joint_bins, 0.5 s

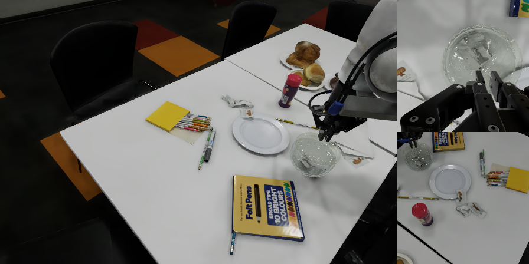R joints 11 3 -17 -152 2 155 33, 422 -45 131, -1 1 -100, 67 74 0, 15. Camera 258 536 591, 54 -46 -70, -59 -80 8

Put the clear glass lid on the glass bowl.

127 138 131 128 136 137 122 0
